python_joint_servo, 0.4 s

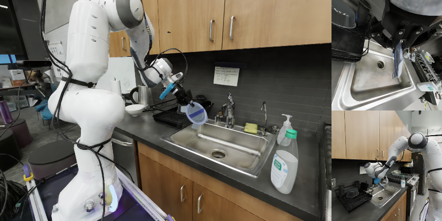R joints 21 16 -3 -117 -53 124 54, 606 52 316, 26 -62 -74, -12 -78 61, 21. Camera -157 -500 597, 67 68 -31, 70 -71 -4
arm.servo_j([0.365, 0.274, -0.048, -2.043, -0.924, 2.156, 0.937])
arm.gripper.move(0.021)

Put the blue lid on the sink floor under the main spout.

arm.servo_j([0.323, 0.352, -0.088, -2.061, -0.993, 2.274, 1.035])
arm.gripper.move(0.001)
